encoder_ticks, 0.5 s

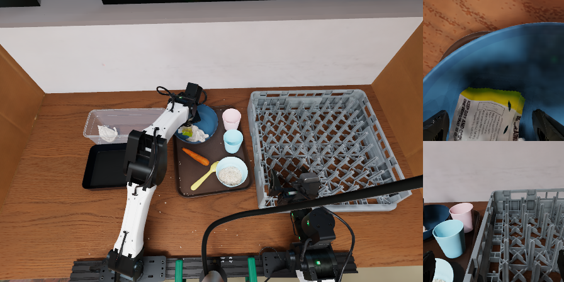R joints 5 1 2 -5 -2 4, 243 -232 200, 99 9 -8, 9 -99 -7, 91. L joints -20 144 121 -46 -17 -38, 558 109 45, 44 18 -88, 37 -93 0, 63. Camera -13 2 849, 50 -1 -87, -3 -100 -1
2109,2054,2069,1987,2026,2089,91,1822,3691,3424,1530,1851,1615,63

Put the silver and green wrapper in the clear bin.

2109,2054,2069,1987,2026,2089,91,1824,3634,3279,1695,1835,1686,63
